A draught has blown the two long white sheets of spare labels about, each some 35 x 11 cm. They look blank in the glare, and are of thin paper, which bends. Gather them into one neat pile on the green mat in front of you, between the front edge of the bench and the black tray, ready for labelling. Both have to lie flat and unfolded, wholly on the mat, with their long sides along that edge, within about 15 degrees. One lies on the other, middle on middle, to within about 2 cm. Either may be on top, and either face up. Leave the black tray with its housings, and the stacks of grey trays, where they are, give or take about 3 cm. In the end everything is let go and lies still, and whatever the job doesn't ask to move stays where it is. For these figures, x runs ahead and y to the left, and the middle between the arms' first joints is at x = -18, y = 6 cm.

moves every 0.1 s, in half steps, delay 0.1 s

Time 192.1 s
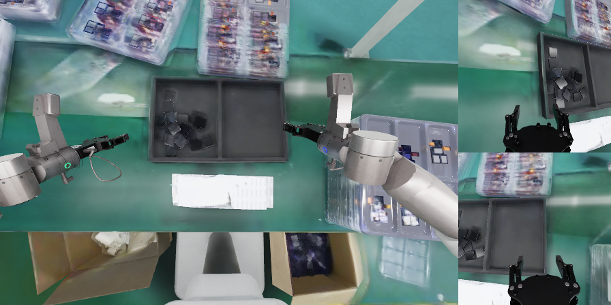C580 R555645298486587547599514503067e623581213 L422657291531581550594466498069e371577188

hold
hold
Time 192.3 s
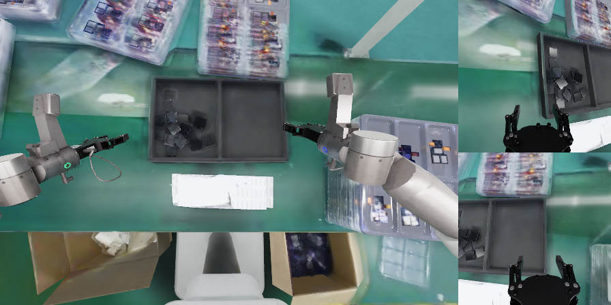C580 R555645298486587547599514503067e623581213 L422657291531581550594466498069e371577188

hold
hold
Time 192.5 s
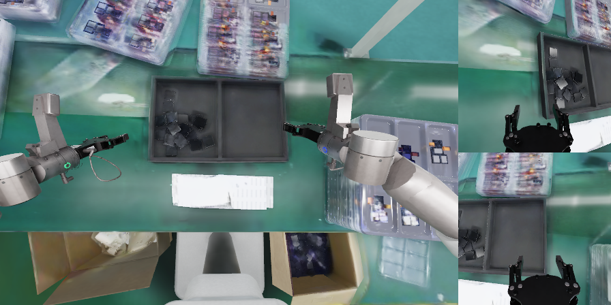C580 R555645298486587547599514503067e623581213 L422657291531581550594466498069e371577188

hold
hold
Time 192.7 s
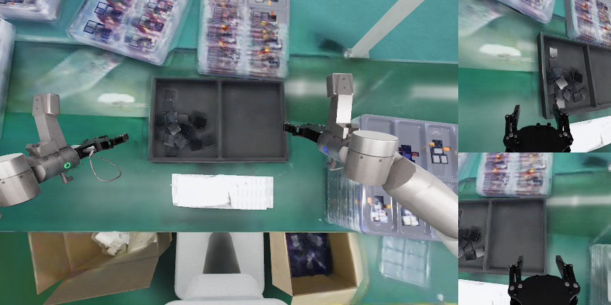C580 R555645298486587547599514503067e623581213 L422657291531581550594466498069e371577188

hold
hold
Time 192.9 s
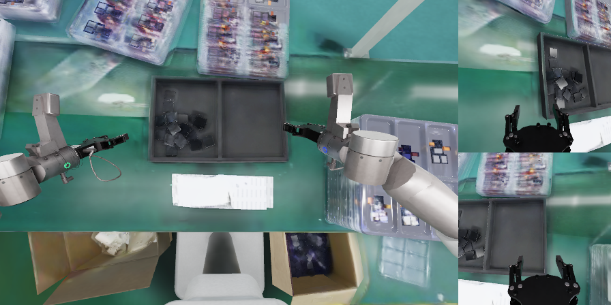C580 R555645298486587547599514503067e623581213 L422657291531581550594466498069e371577188

done
